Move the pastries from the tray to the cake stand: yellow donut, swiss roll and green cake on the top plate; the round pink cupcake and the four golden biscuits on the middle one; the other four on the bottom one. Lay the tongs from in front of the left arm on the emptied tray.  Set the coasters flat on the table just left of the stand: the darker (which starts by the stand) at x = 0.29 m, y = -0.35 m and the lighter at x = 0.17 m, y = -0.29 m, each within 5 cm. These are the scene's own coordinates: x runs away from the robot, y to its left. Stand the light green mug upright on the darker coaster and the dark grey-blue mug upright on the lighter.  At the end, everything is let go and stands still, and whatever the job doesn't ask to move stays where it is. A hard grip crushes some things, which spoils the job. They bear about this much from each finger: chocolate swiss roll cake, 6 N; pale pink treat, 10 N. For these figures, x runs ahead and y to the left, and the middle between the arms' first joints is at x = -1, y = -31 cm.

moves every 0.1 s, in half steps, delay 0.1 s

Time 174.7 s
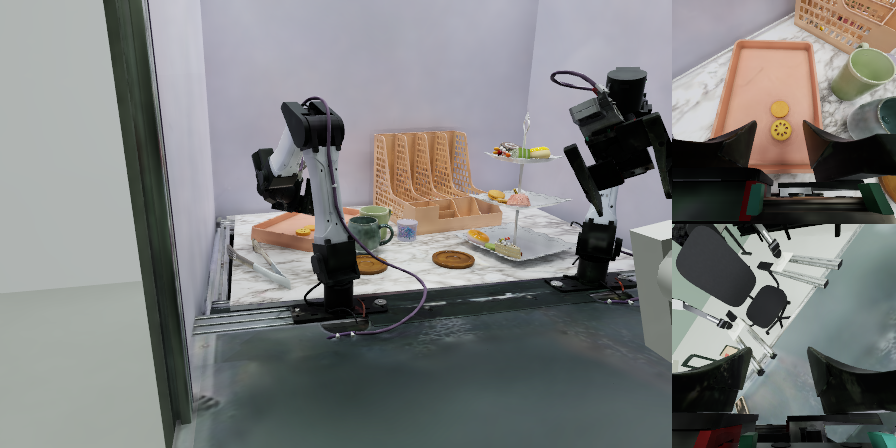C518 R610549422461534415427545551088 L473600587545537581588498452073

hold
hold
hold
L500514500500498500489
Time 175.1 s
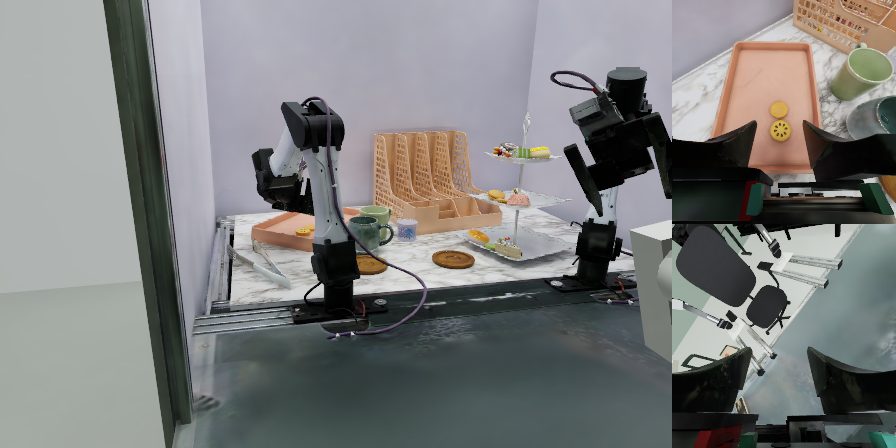C518 R610549422461534415427545551088 L474600587546536581587498451073

L498528500500498500489
L498552500500498500492
L497570503
L497576503
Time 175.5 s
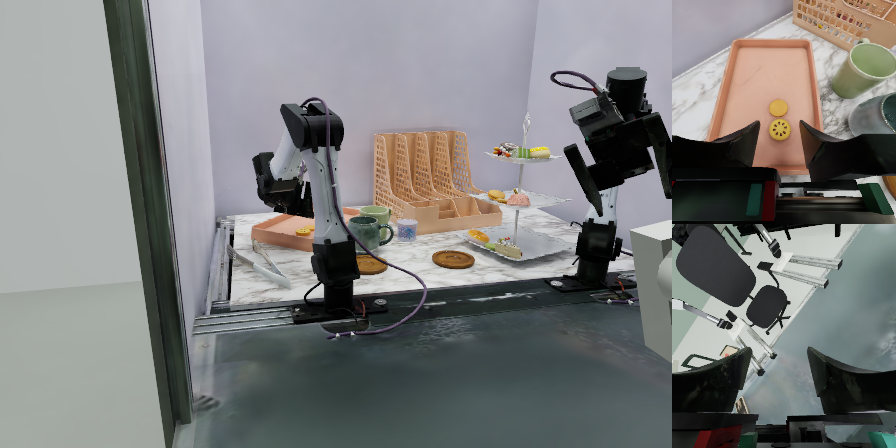C518 R610549422461534415427545551088 L474604586546536581587499451062

L495568503
L494542508
L492524510
L494512508
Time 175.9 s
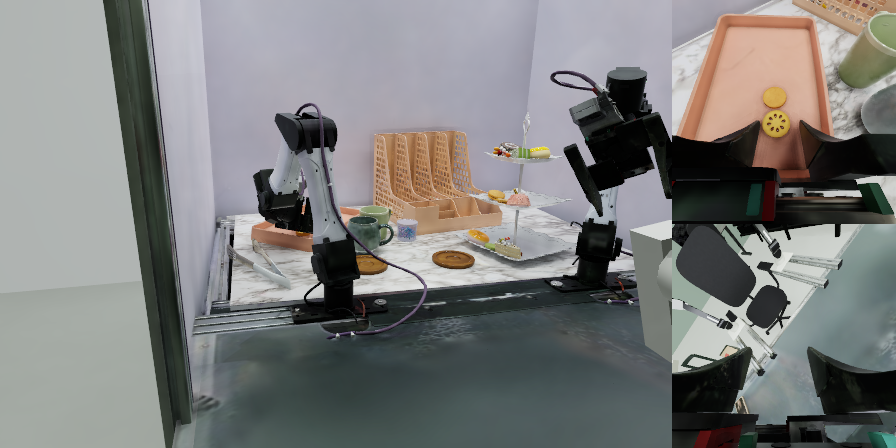C518 R610549422461534415427545551088 L474614586547536581587497451062

L495508505
L497508503
L496508501
L498510500
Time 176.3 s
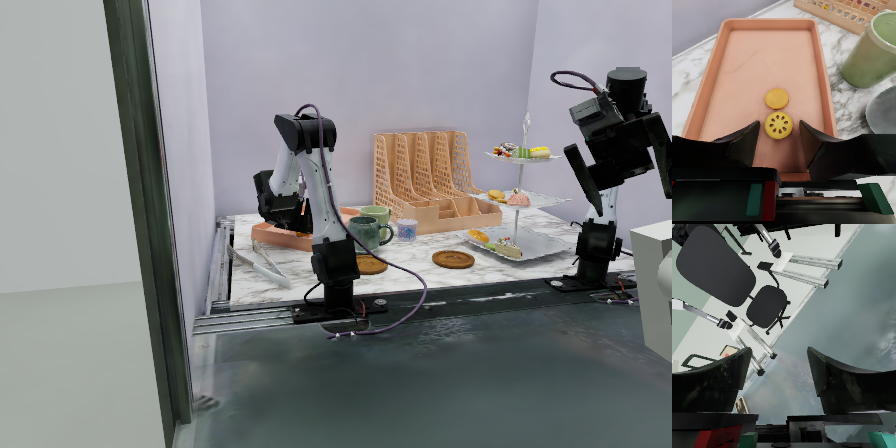C518 R610549422461534415427545551088 L474614586546535581587500451062

L498512500
L498510500
L498508500
hold
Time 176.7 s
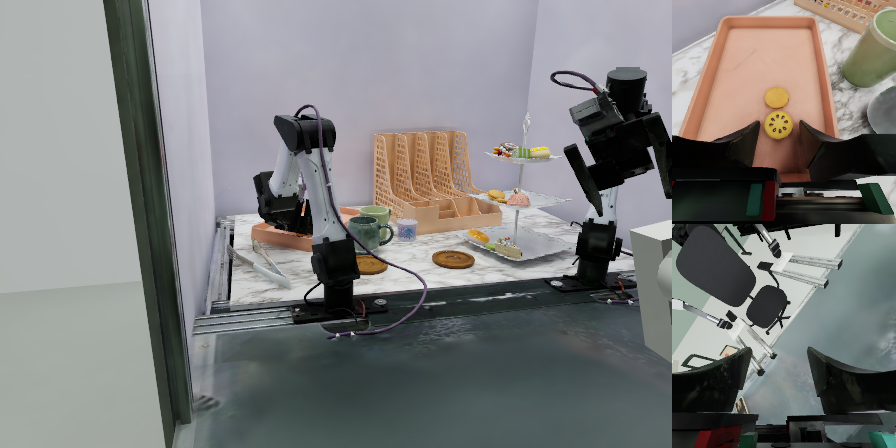C518 R610549422461534415427545551088 L474615586546535581587499451062

hold
hold
L498500500498498500461
L498500500498498500461
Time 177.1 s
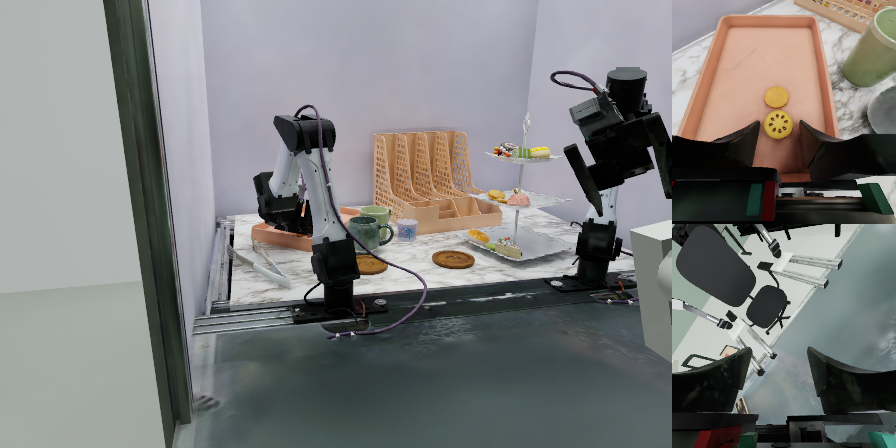C518 R610549422461534415427545551088 L474615586546535581587499451057

L498500500498500500471
L498500500498500499480
L498500500498500500480
L498500500498500500480
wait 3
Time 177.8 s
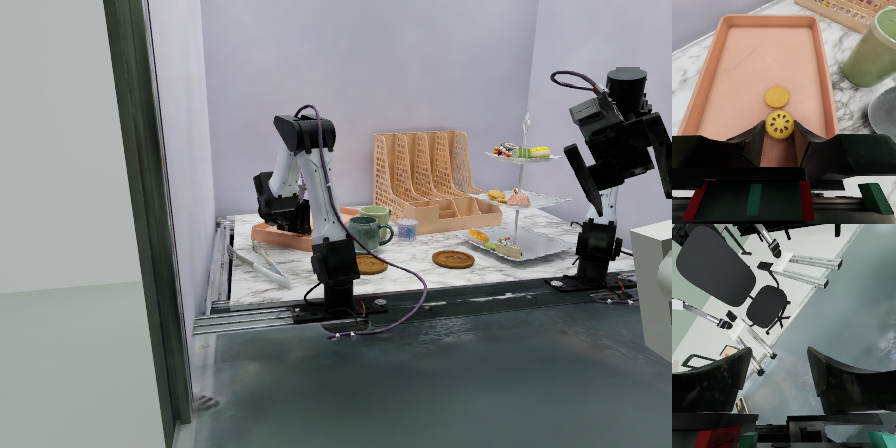C518 R610549422461534415427545551088 L474615586546536581587499451044

hold
hold
hold
hold
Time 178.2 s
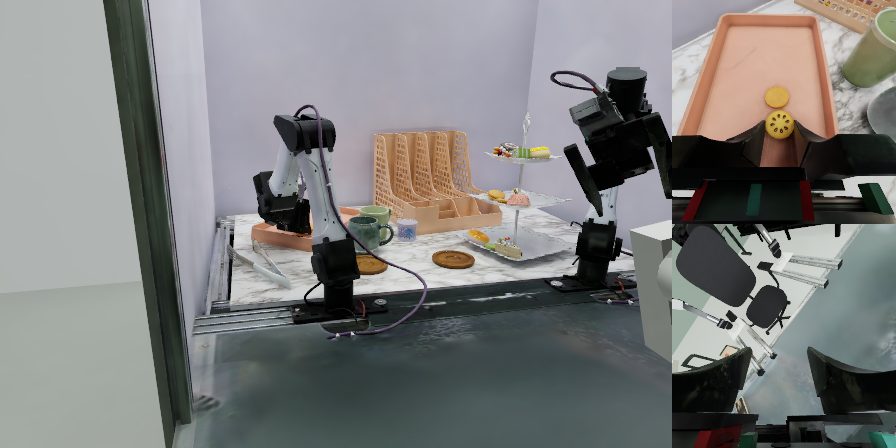C518 R610549422461534415427545551088 L474615586546536581587498451044

L494438510512500505490
L488376519521500511490
L495346512521500511490
L503324505521502511490
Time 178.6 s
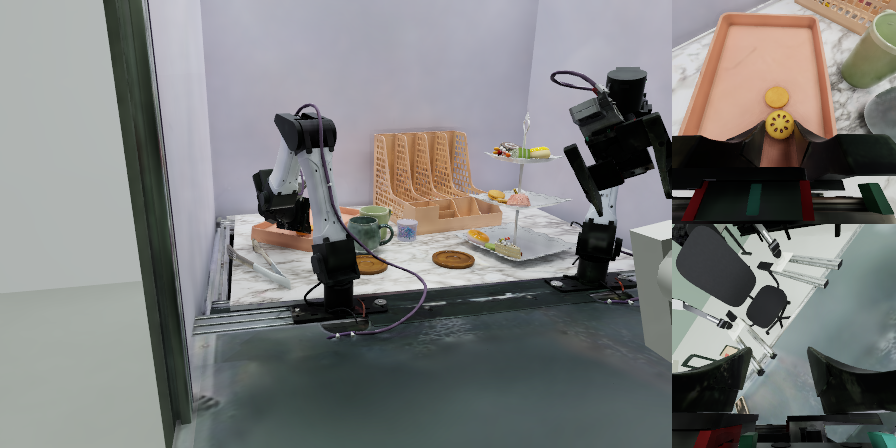C518 R610549422461534415427545551088 L473612586546537581588498452044

L540346488516506504490
L575386469507508496490
L621418455502512491490
L658428448501516487490
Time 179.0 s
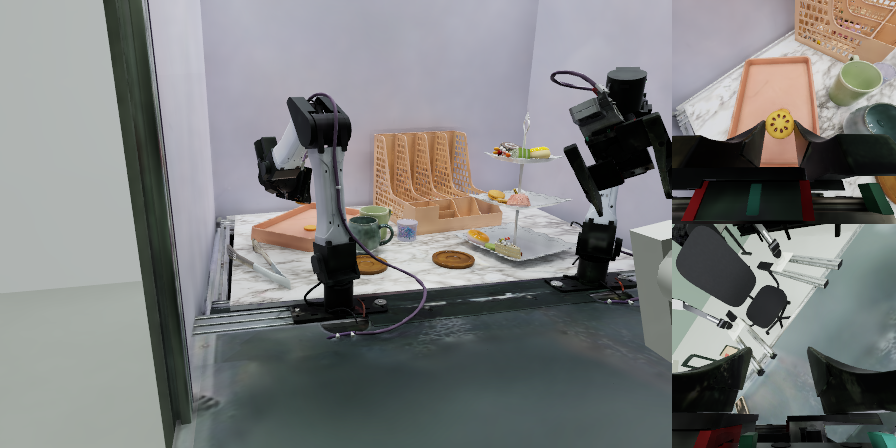C518 R610549422461534415427545551088 L476589586544532584587506452044

L683446442503518487490
L683452442505518486490
L678462443507514486490
L673462451509512485490
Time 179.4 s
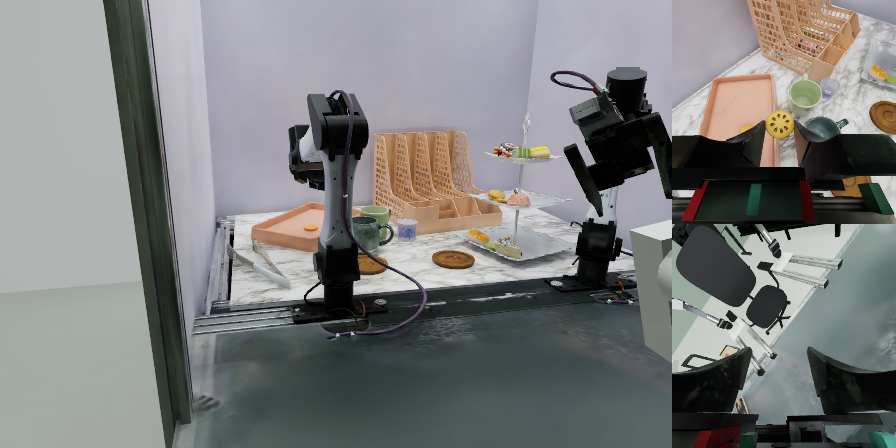C518 R610549422461534415427545551088 L503582577555530578581502442044

L672456453513510486490
L670448456515508486490
L669442466515506486490
L669440476515504484490
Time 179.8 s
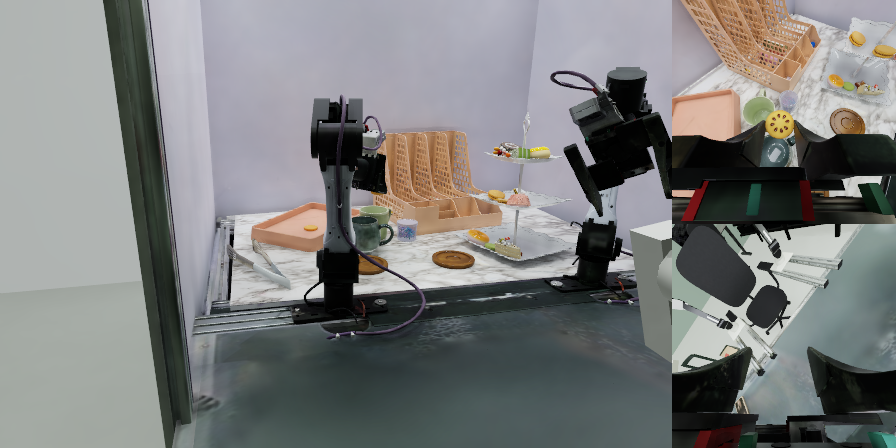C518 R610549422461534415427545551088 L531578568564528571574500433044

L667440477514502482490
L667432475516500482490
L669420474517500479490
L671406474521500476490
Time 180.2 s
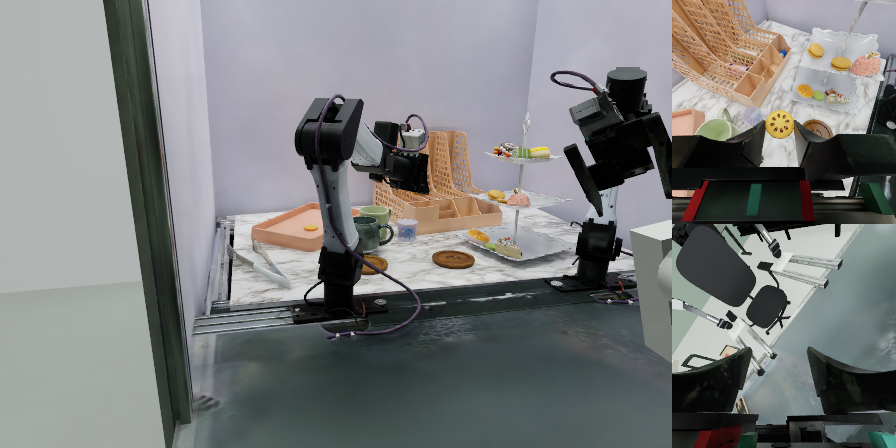C518 R610549422461534415427545551088 L559577559570528565568498427044

L663408486521500476490
L658416496520498474490
L639432527517496477490
L626444549515494478490
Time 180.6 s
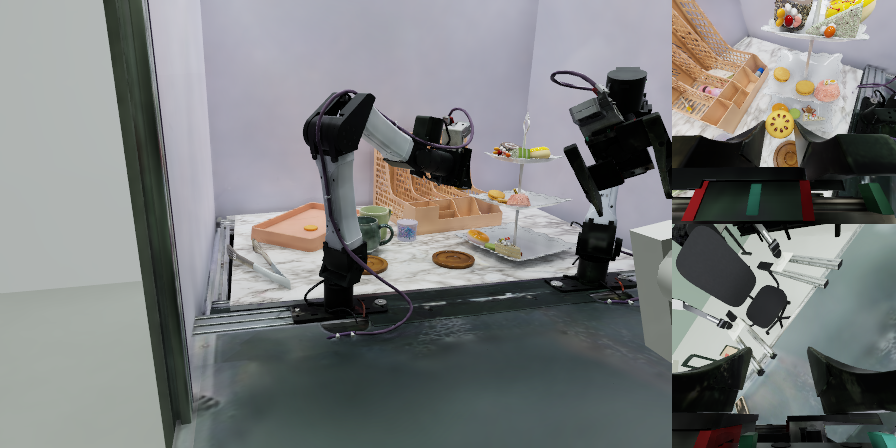C518 R610549422461534415427545551088 L584573555575524562564500423044

L605456565513494478490
L593460566513496476490
L576472549513498478490
L564476535513500478490
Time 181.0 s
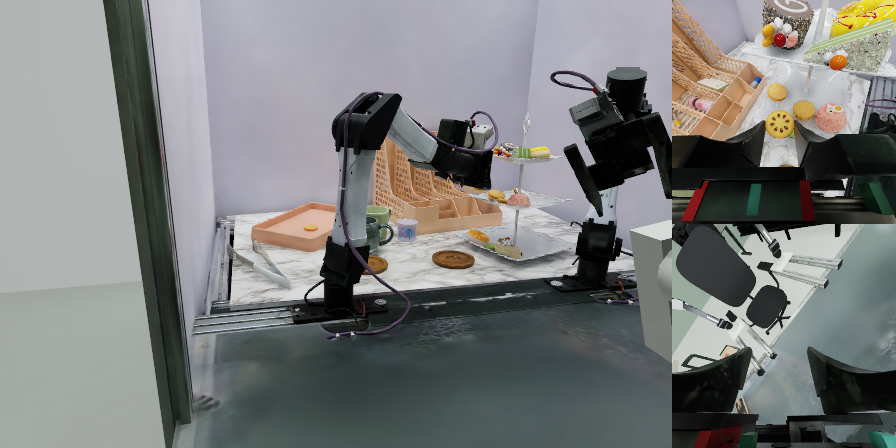C518 R610549422461534415427545551088 L599576564573524564566501425044

L548492521512500481490
L540504513510502481490
L537498507510502481490
L532490504510502481490
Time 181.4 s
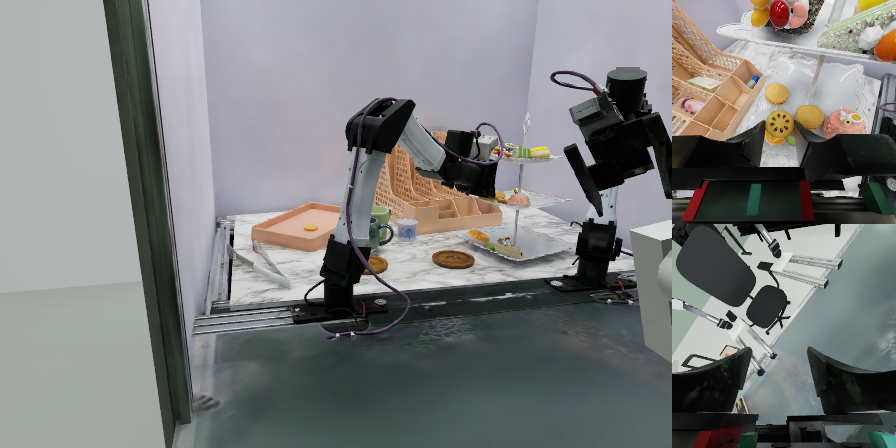C518 R610549422461534415427545551088 L603582569572524565567501425044

L526490498507502486490
L521490495505502486490
L518488491503502489490
L518488491503502489490
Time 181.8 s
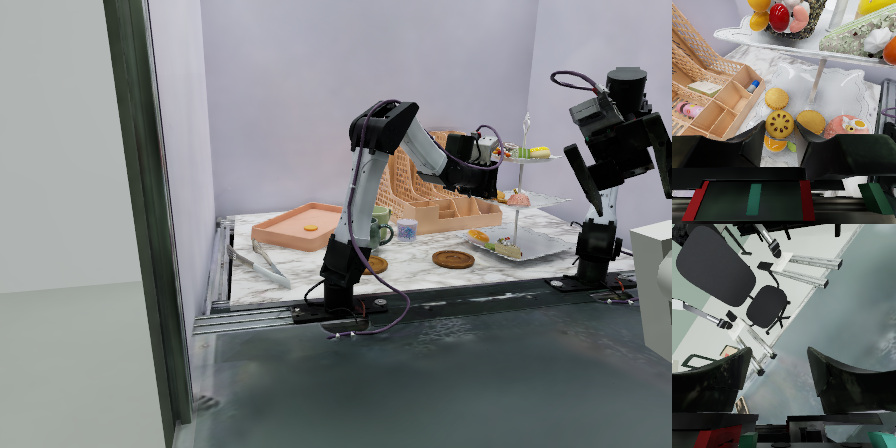C518 R610549422461534415427545551088 L604583570573520565567500425043

L516488490503502489490
L516488490503502489490
L516488490504502491490
L510488491504502491490
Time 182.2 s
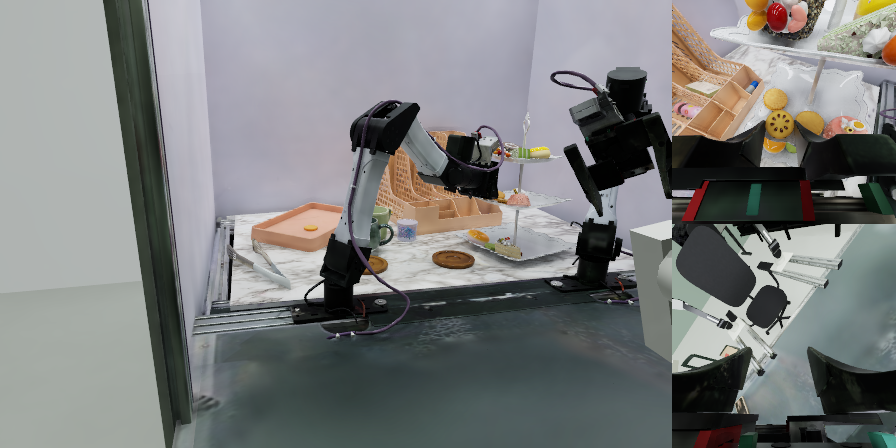C518 R610549422461534415427545551088 L606583570573519565566499425043

L505488497504502493490
L500490500
L499492502
L498496500
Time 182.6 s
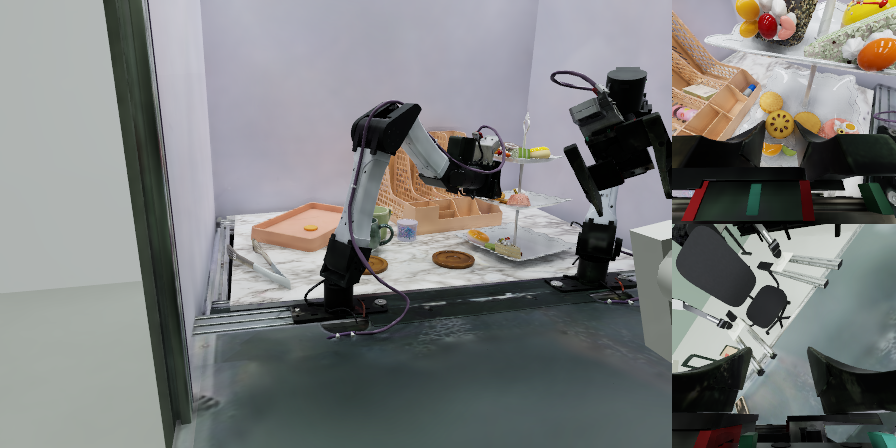C518 R610549422461534415427545551088 L607582569574516565566498425044

hold
hold
L498500500499500502514
L499500502500500502512
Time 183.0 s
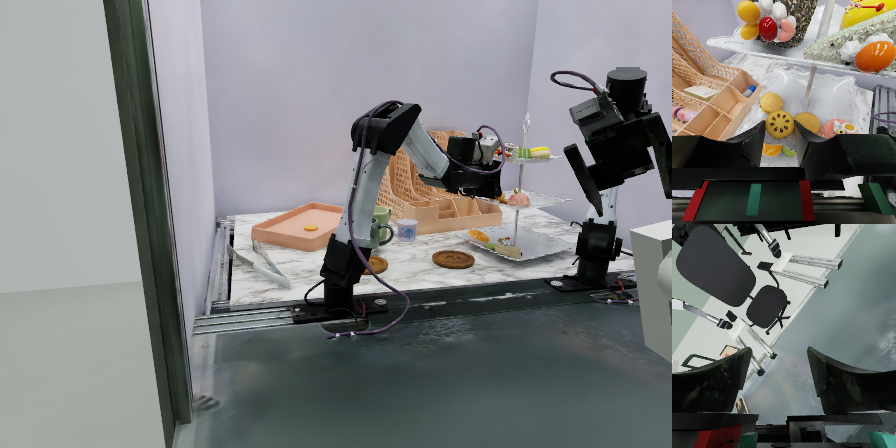C518 R610549422461534415427545551088 L607582569575515565566498425044

L497500503500500502511
hold
hold
hold
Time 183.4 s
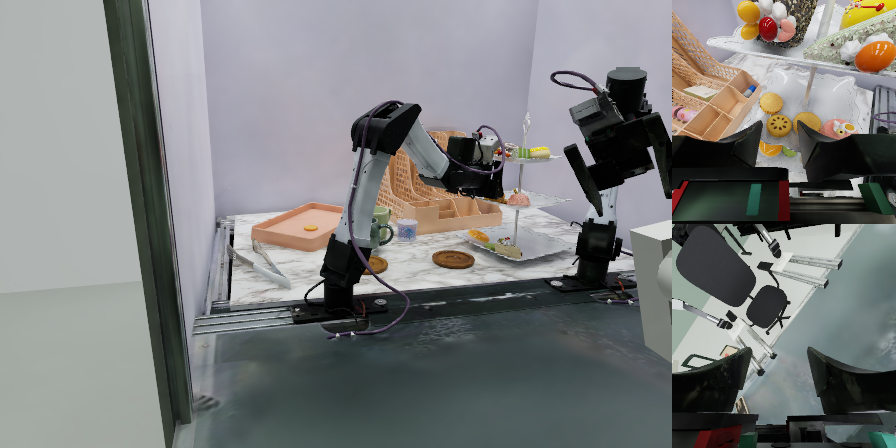C518 R610549422461534415427545551088 L607582569575515565566498425055

hold
hold
hold
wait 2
L502496500
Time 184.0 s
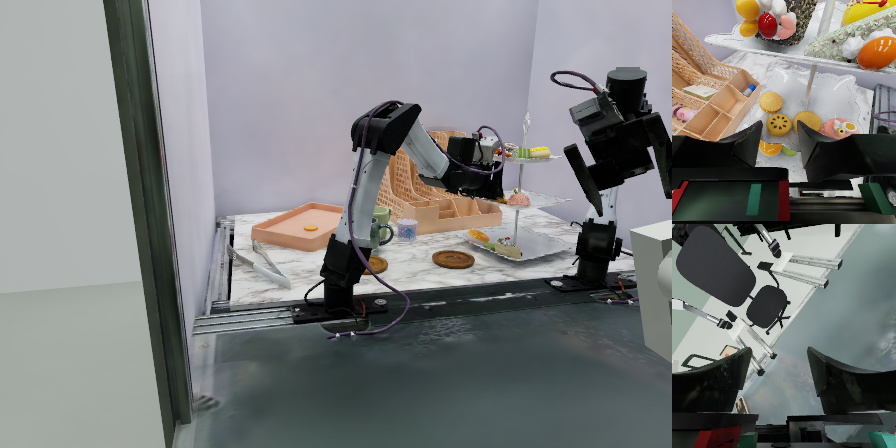C518 R610549422461534415427545551088 L607582569574516565566498425055

L502496500
L502494500
L502494500
L502494500
L502494500
L500494502
L500494502
L484450487506500492505
L471404474511500487505
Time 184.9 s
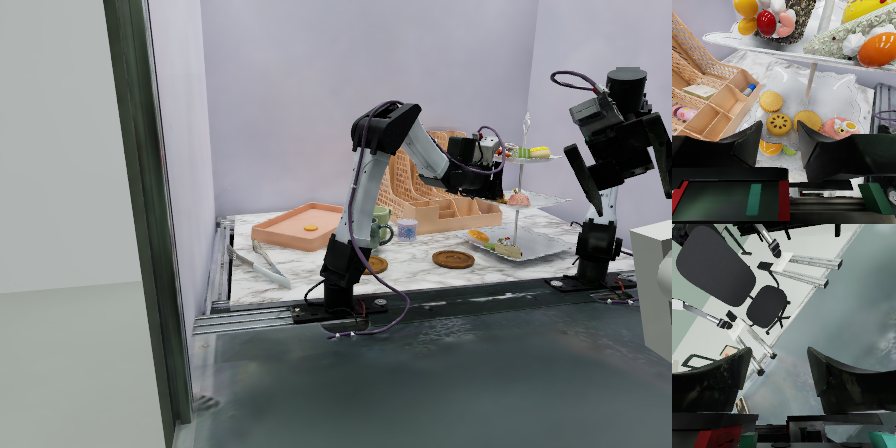C518 R610549422461534415427545551088 L607582569575516565566499425055

L457392461511500487500
L448396455508498490500
L433436445
L420488437495498505500
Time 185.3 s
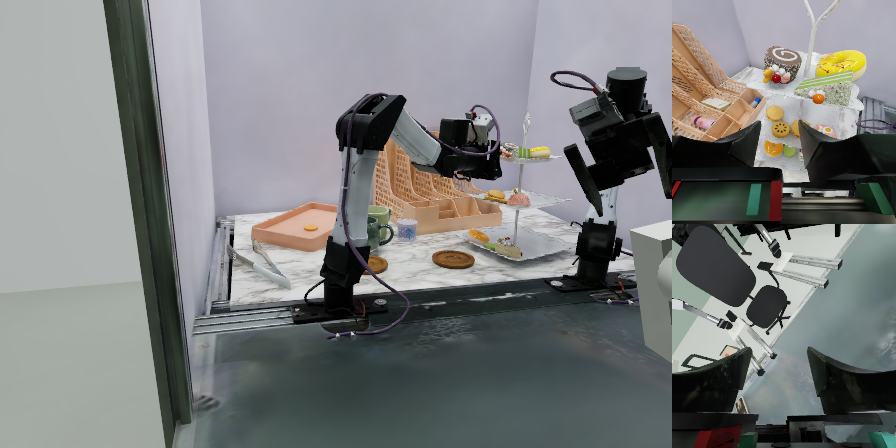C518 R610549422461534415427545551088 L602564564575505565566499425059

L397532443488494511500
L382542457486490512500
L363546495486482512500
L346552534486474510500
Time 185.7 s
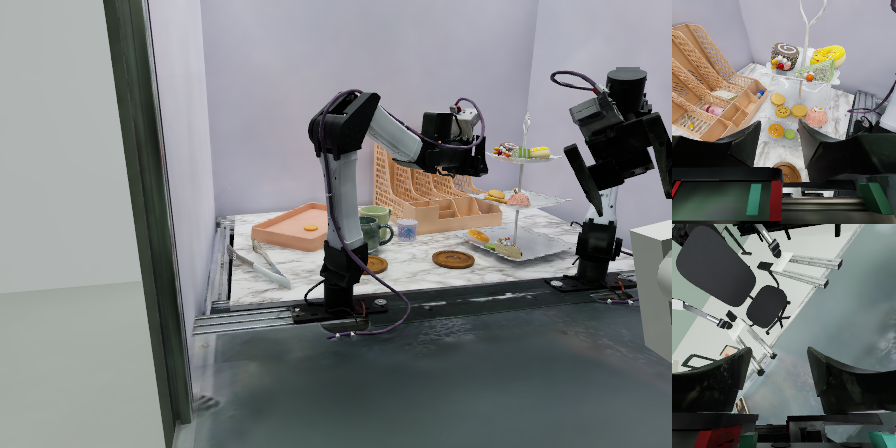C518 R610549422461534415427545551088 L587562555574508567567499426059

L334558560484468510500
L331568567483466513500
L333586566479468514500
L335600566475470515500
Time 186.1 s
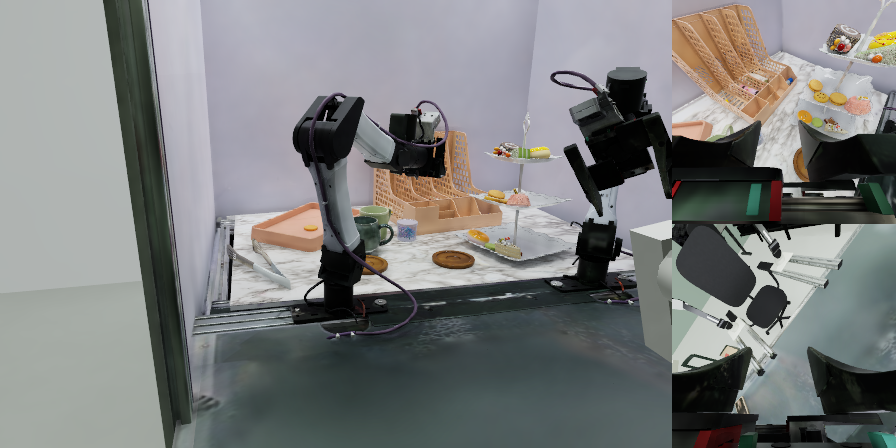C518 R610549422461534415427545551088 L560566565560514579580498440059

L336580570480472511500
L337554574485472508500
L338548571487472505500
L338546569487474505500
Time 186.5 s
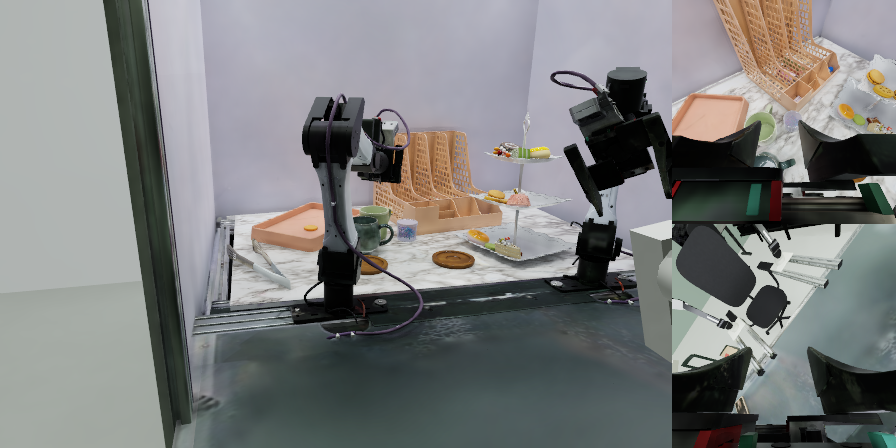C518 R610549422461534415427545551088 L532575577542522588591498458059

L336538572489474505500
L335532574491474506500
L339532573493474506500
L344532570491474506500
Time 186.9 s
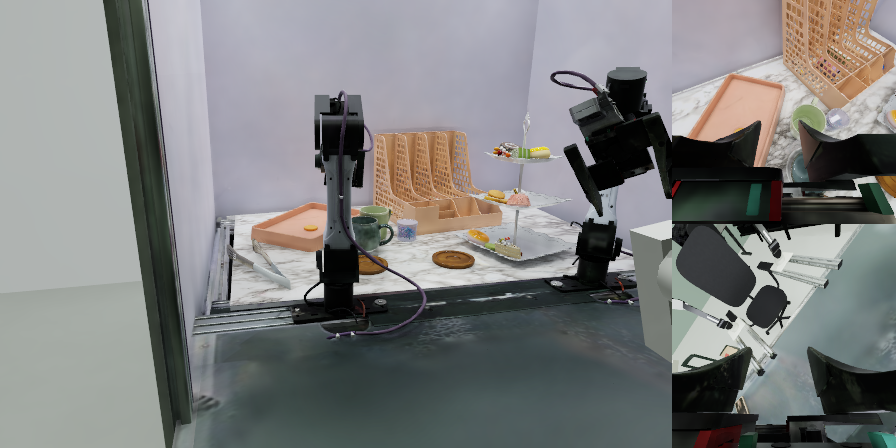C518 R610549422461534415427545551088 L504581588525528593597498475059

L365542561491478504500
L381548550492480502500
L422576528490486500500
L453598512490492500500
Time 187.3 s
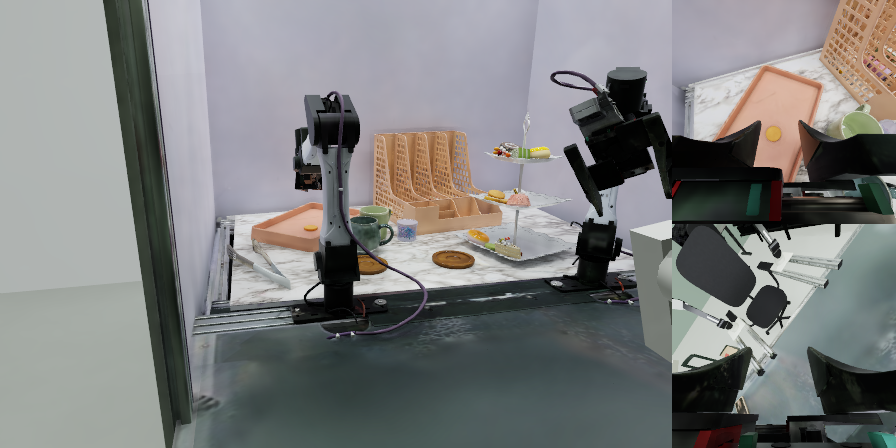C518 R610549422461534415427545551088 L483587596511534594599499489059

L481582507
L490564502
L491542498
L492524500
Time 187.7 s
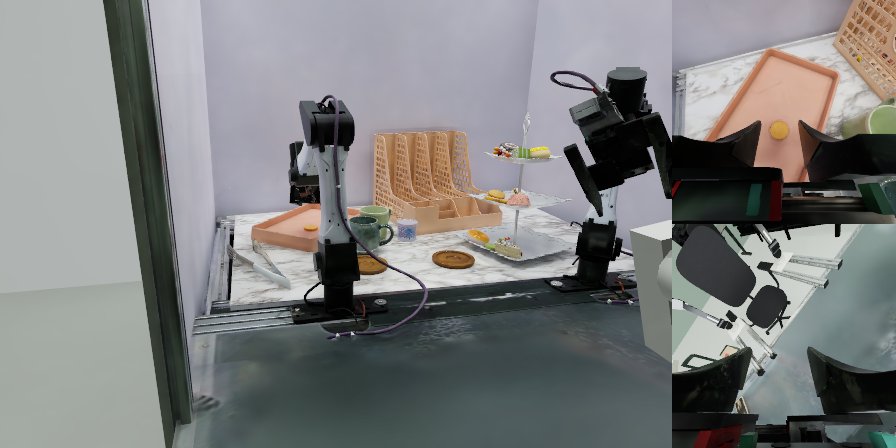C518 R610549422461534415427545551088 L480598597509537592600498490059

L491518498
L493520496
L495524495
L494526493
